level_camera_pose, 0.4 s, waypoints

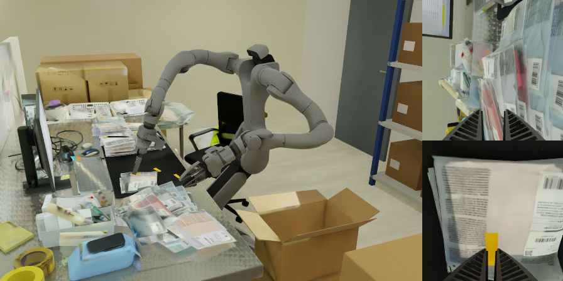R -375 776 1684, -34 94 -6, 16 0 -99, 9. L -114 705 1431, -85 44 -31, 39 90 21, 25. Base. Camera 841, 0 34 94, 100 0 0
R406694671466594494516500401009 L471676608415544469539590521025 B500500500

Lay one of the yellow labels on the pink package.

R406696670466594494516500401003 L471676608415543469539590520026 B499500500
